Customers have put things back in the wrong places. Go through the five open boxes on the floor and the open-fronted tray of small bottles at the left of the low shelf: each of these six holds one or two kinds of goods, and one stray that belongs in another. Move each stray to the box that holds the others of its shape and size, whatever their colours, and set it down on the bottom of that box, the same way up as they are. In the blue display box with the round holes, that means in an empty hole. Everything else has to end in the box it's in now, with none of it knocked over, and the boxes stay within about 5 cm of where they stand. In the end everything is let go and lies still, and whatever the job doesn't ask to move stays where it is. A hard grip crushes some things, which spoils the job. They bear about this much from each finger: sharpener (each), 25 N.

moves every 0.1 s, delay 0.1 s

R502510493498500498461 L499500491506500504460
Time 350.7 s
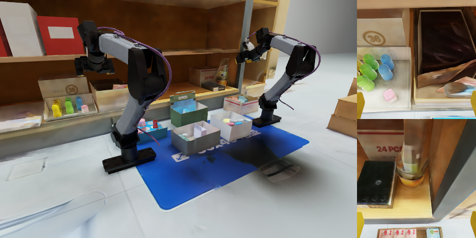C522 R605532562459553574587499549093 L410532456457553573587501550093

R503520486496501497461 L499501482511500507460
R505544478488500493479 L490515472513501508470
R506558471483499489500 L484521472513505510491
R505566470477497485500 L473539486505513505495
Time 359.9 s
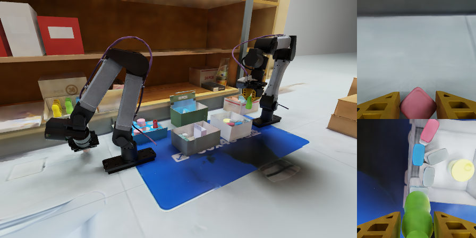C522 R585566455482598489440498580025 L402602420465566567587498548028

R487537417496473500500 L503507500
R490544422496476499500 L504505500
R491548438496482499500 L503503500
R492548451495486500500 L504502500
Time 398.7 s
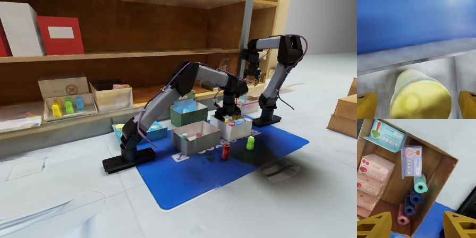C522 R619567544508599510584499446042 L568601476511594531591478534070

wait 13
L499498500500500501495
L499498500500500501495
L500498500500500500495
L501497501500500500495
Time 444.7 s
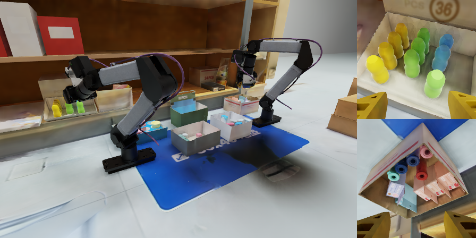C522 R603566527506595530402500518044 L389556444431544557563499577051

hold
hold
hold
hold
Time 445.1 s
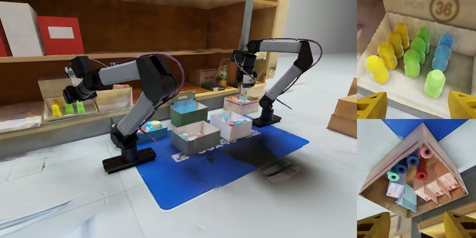C522 R603566527506595530402500518044 L389556444431544557563499577051

done
